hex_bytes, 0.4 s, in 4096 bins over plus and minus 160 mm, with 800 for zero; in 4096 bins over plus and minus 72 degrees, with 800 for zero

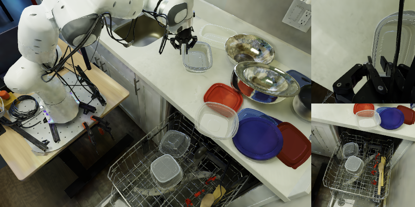R 149 733 843, 12 99 1, 99 -12 -3, 27. Camera 812, 0 82 57, 100 0 0

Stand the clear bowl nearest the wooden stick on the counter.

7A881F6917FF7F97FA999
